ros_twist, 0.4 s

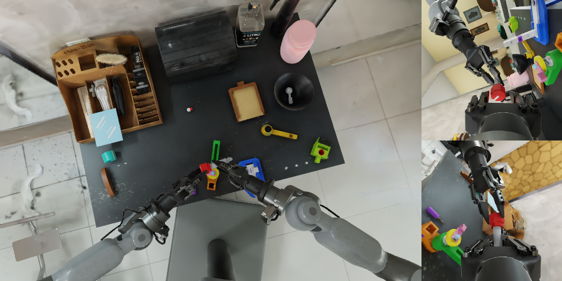R 465 101 190, 35 87 -35, 45 17 87, 17. L 436 136 193, 77 -64 3, 25 25 -94, 49. Camera 421 114 1150, 12 1 -99, 14 -99 1

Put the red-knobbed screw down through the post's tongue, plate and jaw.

right_twist: {linear: {x: 0.000, y: 0.000, z: 0.000}, angular: {x: 0.00, y: 0.00, z: 0.00}}
right_gripper: {position: 0.002}
left_twist: {linear: {x: 0.017, y: -0.013, z: 0.002}, angular: {x: -0.01, y: 0.00, z: 0.00}}
left_gripper: {position: 0.047}
